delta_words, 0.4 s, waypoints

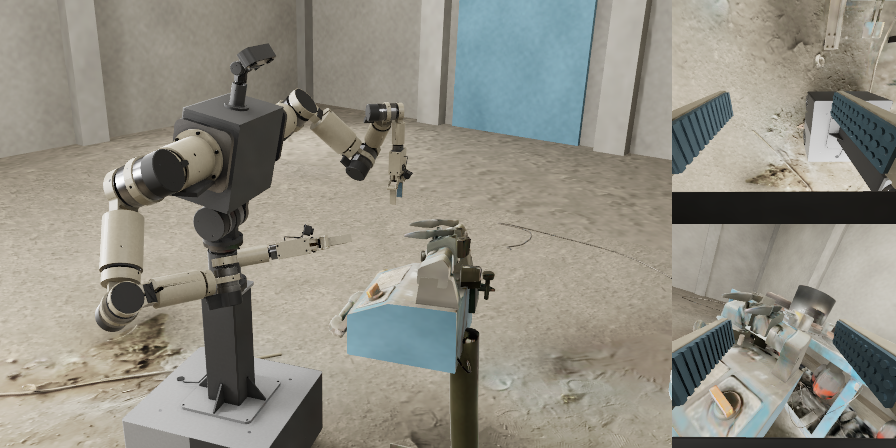R 33 610 1571, 98 -13 16, 10 -40 -91, 76. L 208 734 2249, 0 100 0, -34 0 -94, 76. Camera 1634, 0 34 94, 100 0 0

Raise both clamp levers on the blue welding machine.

R right 46 down 41 away 101 tipaway 17 cw 16 tipleft 1 close 5
